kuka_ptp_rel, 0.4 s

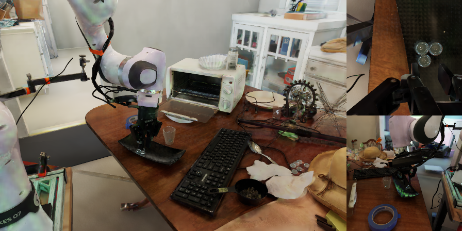R joints 28 13 4 -139 -2 140 97, 363 230 44, -19 -11 -98, 88 42 -22, 30. Camera 226 -481 542, 30 84 -46, 94 -34 -1

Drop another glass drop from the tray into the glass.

PTP_REL {A1 0.10, A2 1.87, A3 -0.11, A4 -0.52, A5 -0.23, A6 2.35, A7 0.21}
GRIP(30.8)
